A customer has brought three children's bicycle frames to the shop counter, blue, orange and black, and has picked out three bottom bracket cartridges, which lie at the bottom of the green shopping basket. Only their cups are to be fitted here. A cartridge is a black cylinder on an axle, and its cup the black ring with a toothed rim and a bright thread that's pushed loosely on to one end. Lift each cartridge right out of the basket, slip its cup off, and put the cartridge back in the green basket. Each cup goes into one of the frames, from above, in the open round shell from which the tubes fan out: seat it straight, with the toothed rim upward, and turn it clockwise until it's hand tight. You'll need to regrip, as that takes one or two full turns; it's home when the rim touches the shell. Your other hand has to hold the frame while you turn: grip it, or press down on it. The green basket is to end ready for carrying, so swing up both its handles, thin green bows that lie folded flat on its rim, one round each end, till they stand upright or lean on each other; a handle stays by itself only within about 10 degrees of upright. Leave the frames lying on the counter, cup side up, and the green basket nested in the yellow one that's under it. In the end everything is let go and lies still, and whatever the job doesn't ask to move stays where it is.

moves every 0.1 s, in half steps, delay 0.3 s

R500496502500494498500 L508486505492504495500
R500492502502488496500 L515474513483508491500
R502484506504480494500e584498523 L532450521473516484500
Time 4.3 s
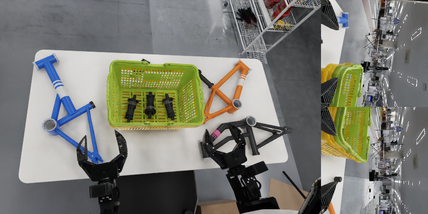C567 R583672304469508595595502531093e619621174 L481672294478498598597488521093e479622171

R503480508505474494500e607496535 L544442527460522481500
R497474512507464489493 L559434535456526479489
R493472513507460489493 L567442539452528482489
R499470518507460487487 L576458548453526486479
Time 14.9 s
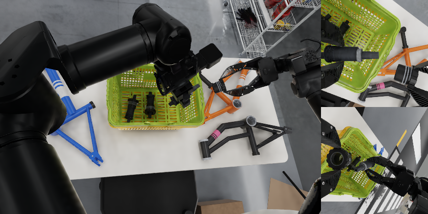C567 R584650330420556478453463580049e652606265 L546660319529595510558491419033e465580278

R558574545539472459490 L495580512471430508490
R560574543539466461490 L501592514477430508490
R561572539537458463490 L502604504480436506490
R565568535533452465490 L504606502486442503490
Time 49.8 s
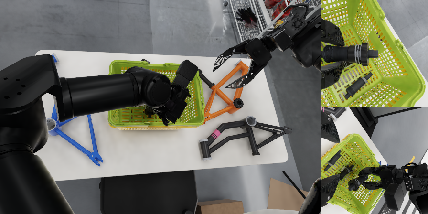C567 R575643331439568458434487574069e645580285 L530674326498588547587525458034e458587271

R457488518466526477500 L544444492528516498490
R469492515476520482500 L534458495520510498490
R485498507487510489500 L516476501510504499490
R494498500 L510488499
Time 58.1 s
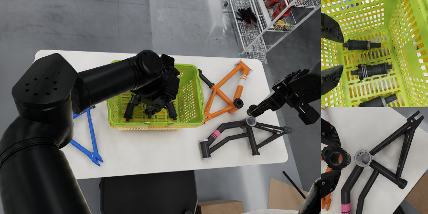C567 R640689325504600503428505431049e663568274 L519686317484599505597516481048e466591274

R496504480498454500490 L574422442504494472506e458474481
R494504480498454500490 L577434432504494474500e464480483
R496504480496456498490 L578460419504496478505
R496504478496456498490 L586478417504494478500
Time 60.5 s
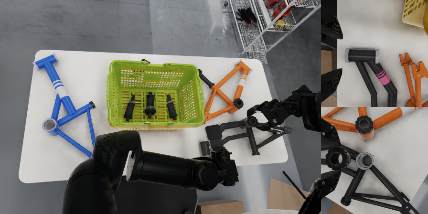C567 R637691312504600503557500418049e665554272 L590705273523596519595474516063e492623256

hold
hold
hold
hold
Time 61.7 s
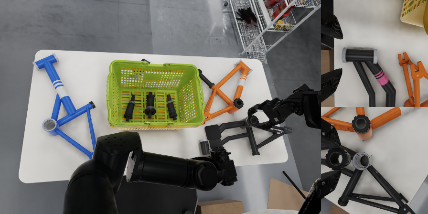C567 R639693314501600502558500418049e665555273 L590707274523595521595474516063e492624255

R521520508 L512528497
R506524504 L512524499
R502528502 L510520501
R502528502 L510518501
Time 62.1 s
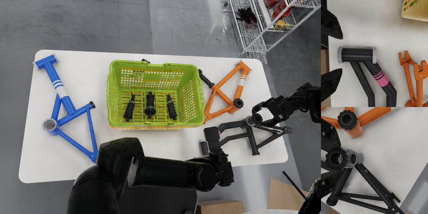C567 R646696317501600500557500418049e663557274 L592712275524594523595472514063e494626252

R502524502 L510518499
R502520502e485510513 L508514497e509510483
R500518500e485508513 L506512498e507510481
R502514498 L506510498
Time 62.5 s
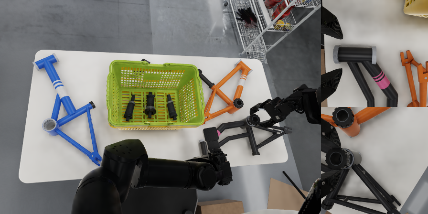C567 R647701318501600500557500418049e661560276 L594716276524594524595472514063e497627251

R502510498 L504508500
R500506498 L506502500500500498462
L504500500500500498462
L504500500500500498469
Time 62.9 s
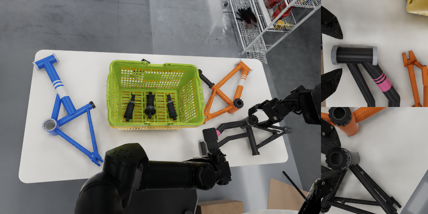C567 R647704318501600501557500418049e659562278 L594719276524594523595472514063e498628249

L504500500500500500484
L502500500500500500484
L502500500500500500484
hold
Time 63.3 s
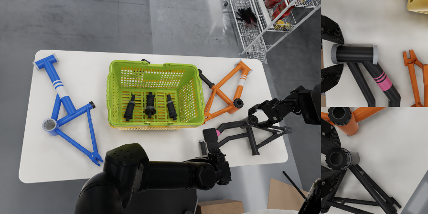C567 R647704318501600501557500418049e659562278 L595719276525594523595472514043e498628249

hold
R500500500500518502490
R500502500502536502490
R500502498502560502490
R498502498502576502490
R498502496504584502490
R498502496504586502490
R496502496504586504490
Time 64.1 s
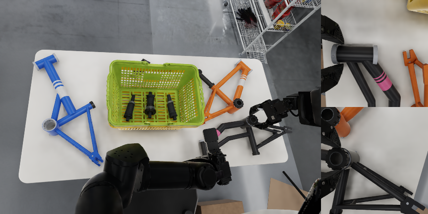C567 R647704318500600501527501404049e661563276 L595719276524594523595472514043e499628249

R496502498504586504490
R496502498502586504490
R496502498502586504490
R496502500502588502490
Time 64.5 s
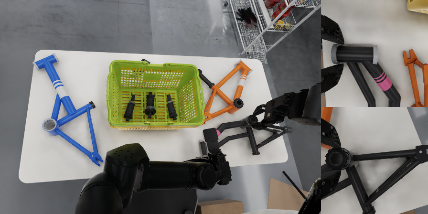C567 R648704319501600505464505407049e663567274 L595719276524594523595472514043e499628249

R496502500502588504490e512536479
R496502500504586504490e518536472
R496504500504588504490
R498504500502588504490
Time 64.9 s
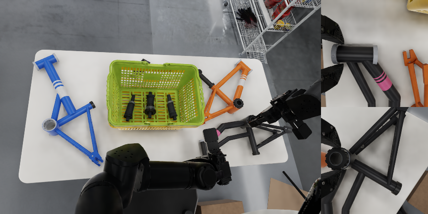C567 R648704318503600506416506446049e665571272 L595719276524594523595472514043e499628249

R498502502504588504490
R498502500504588504490
R498502500504586504490
R498502500504586502490
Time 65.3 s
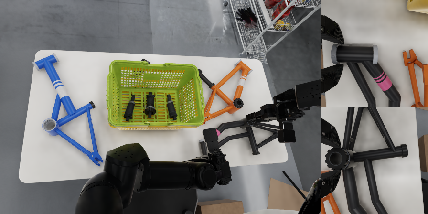C567 R648705318505600506400505508049e668577267 L595719276524594523595472514043e499628249

R498502500504586502490e514524469
R500502500504586502490e510524473
R500502500504588504490
R500500500504588502490
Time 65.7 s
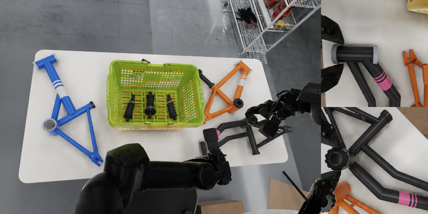C567 R648705318507600505425502566049e672580261 L595719276524594523595472514043e499628249

R500500500504586502490
R500500500502578502490
R502500500502570502490
R500500500502538500526
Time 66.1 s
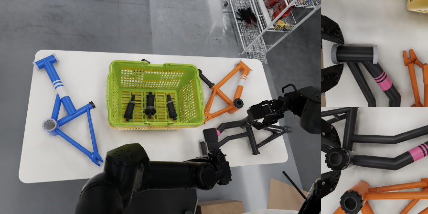C567 R648705318508600503480499598049e672584258 L595719276525594523595472514043e499628249

R500500500500510500526
R502500500500500500522
R502498504500500500509e502506494
hold
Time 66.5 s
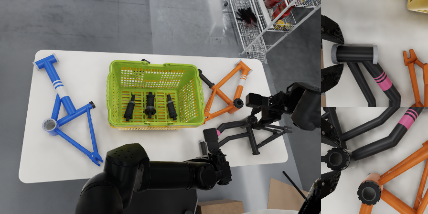C567 R648705317508600501518498598058e670587260 L595719276525594523595472514043e499628249

hold
hold
hold
hold
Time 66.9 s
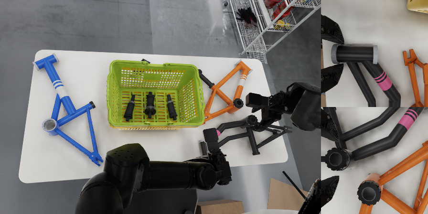C567 R648705317507600501518498598074e670588259 L595719276525594523595472514043e499628249

hold
hold
hold
hold
hold
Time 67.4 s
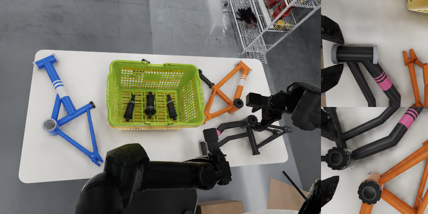C567 R648705317508600501518498598074e670588259 L595719276525594523595472514043e499628249

R500500498500476500500
R500500498500452498500
R505500492498420496500
R502498494496398496500
R511498493495390492500
R514498497495388492500
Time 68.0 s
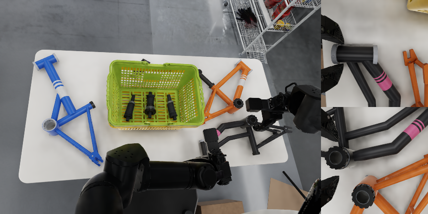C567 R647705318508600503493497600074e672586258 L595719276525594523595472514043e499628249

R510498499496386494500
R508496503496386494500e488496523
R504496504494386495500e482498528
R502496506494388495500
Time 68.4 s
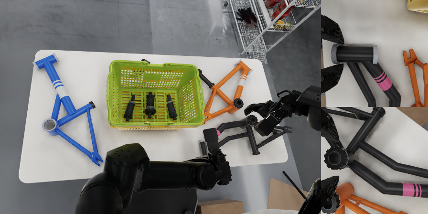C567 R648705317507600507422502563074e673582259 L595719276525594523595472514043e499628249

R501494508496388494500
R498492506494386495500
R492494499494392496500
R490496499496432498500
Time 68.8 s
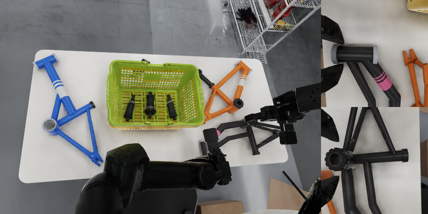C567 R649705318506599509402507483074e669581264 L595719276525594523595472514043e499628249

R494498495494428496500
R496498500494404495500
R491498493494432496500e507492491
R493500489494428496500e511492487
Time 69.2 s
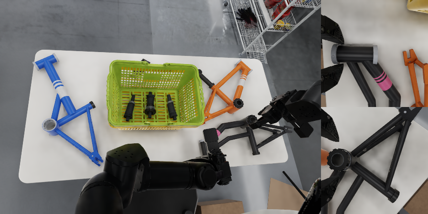C567 R649704320503600508433508426074e668577267 L595719276525594523595472514043e499628249

R498500494492402497500
R499500488490388495500
R505500490492410495494
R509500493494432495495
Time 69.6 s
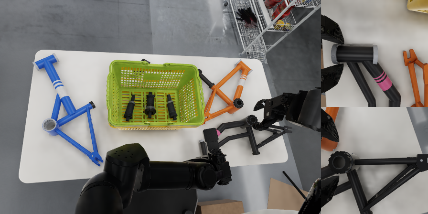C567 R647704320502600507488507401074e670575266 L595719276525594523595472514043e499628249

R506500498496464496461
R502498500498490498464e484476523
R500498498500500500472e482474526
R502496500500498498486
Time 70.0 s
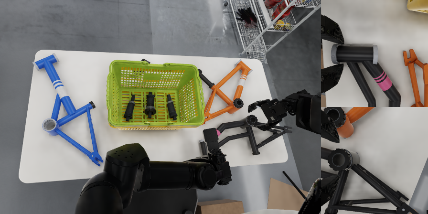C567 R647704319503600503545502411067e670571266 L595719276525594523595472514043e499628249

R502498500500518500485
R498498502502538502485
R500498500502562502490e495498508
R500498500502578502490e491502509
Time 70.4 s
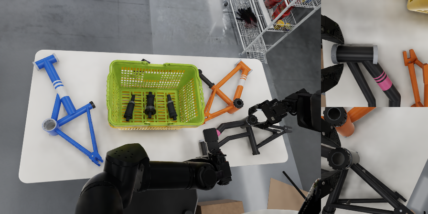C567 R647704318503600503545501411049e667569270 L595719276525594523595472514043e499628249

R500498500502582500490
R496498502504586502490
R496498504504588502490
R496500504504588502490
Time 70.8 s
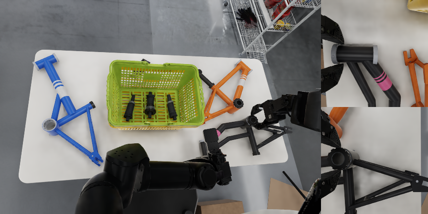C567 R647704318503600502499502400049e667570270 L595719276525594523595472514043e499628249

R496500504502586502490
R496498504502586502490
R496498504502586502490
R496500502502586502490
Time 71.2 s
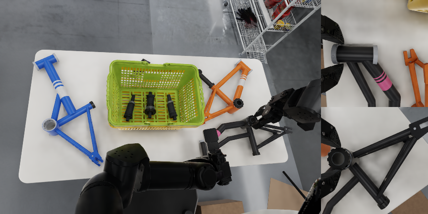C567 R648704319503600503439504421049e666575270 L595719276525594523595472514043e499628249

R498500502504588504490e512530477
R498498502504588504490e518528468
R496500502502590504490
R496500502502588502490
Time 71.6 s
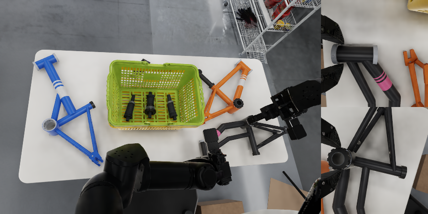C567 R648704319504600503404504472049e666580268 L595719276525594523595472514043e499628249

R496500500502588502490
R498500498502588502490
R498500498502588502490
R496500496502588502490
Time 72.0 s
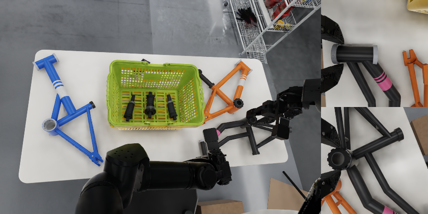C567 R649704319503600503407502536049e670584261 L595719276524594523595472514043e499628249

R496500496502588504490
R496500496500588504490
R496500496500588502490e497526488
R496500498500586502490e491532493
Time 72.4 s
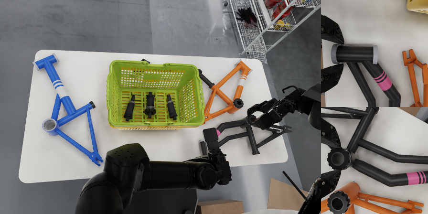C567 R649704318503600503448499585049e673586255 L595719276525594524595472514043e499628249

R494500498502588504490
R494500498502588504490
R492498499502586502490
R492498501502586502490
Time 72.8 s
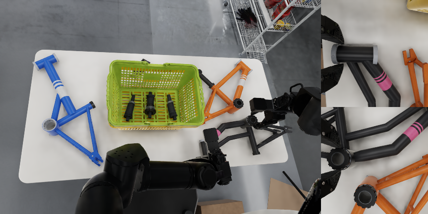C567 R649705317503600503510497599049e672590253 L595719276525594523595471514043e499628249

R492500501500580504490
R492500503500572506490
R492498503502558504490
R490498503502546504490
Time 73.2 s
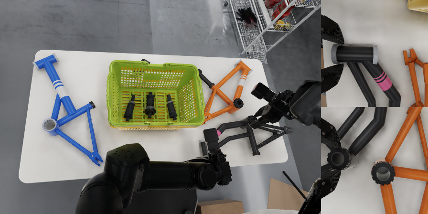C567 R648705317504600503566495575050e668598254 L595719276525594523595472514043e499628249

R488498505500532504490
R488500505500524504490
R489498507500512504490
R489498507
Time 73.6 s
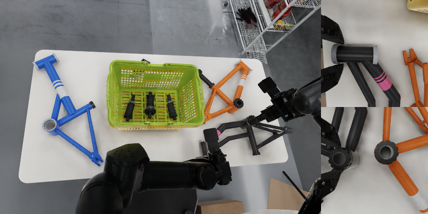C567 R648705316504600502590495544050e662608252 L595719276525594523595472514043e499628249

R489498507
R489498507
R489498507
R489498507
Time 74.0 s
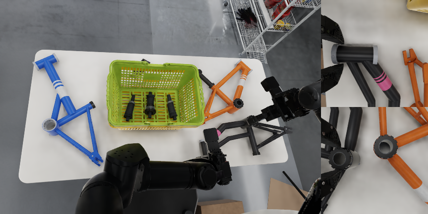C567 R648705316503600502593496536049e661609253 L595719276525594523595472514043e499628249

R489498507
R489498507
R489498507
R489498507
R489498507
R489498507
R489498507
R488498505
R488498505502498502522 L500500500500500500522
R488498505502498502522 L500500500500500500522
R490484503500498502518 L496486498500500500519
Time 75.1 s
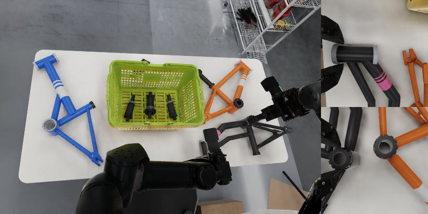C567 R648705316503600502593496536049e661608253 L595719276525594523595471514043e499628249

R492472495498498502508 L492472497500500500509
R498470504507486511500 L488452499500502498500
R497476510512474523500 L482440505502504498500
R501496508518462529500 L475426510502510500500e451490512
